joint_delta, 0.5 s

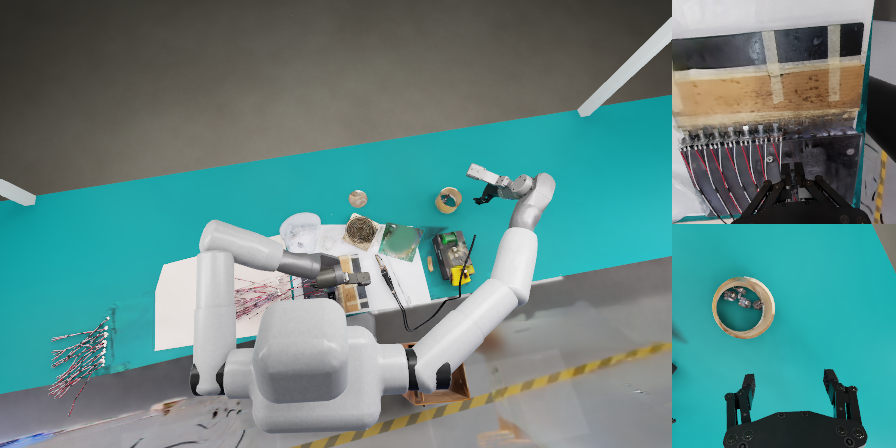R joints 83 53 -102 -25 29 -7 60, 566 -578 165, 43 10 -89, 81 -47 34, 71. L joints -95 3 121 -106 -124 53 31, 238 -21 62, 0 0 -100, -99 -15 0, 5. Camera 55 -49 1254, 34 0 -94, -3 -100 -1

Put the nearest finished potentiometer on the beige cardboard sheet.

R500500500500500500500501 L475553500453515509489495
